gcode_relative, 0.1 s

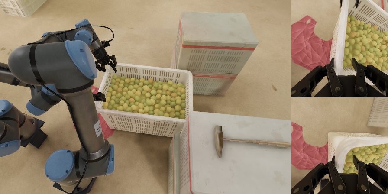R 541 8 276, -1 -47 -88, 51 -76 40, 56. L 336 -87 287, 49 -10 -87, 52 -76 38, 56. Camera 42 -585 1073, 48 32 -82, 56 -83 0

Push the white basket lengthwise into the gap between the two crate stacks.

T1 G91 G1 X0.6 Y-0.8 Z1.5 A0.0 B0.0 C0.0 S56.4
T2 G91 G1 X-0.2 Y-0.3 Z-0.6 A-0.3 B-0.2 C-0.1 S56.2
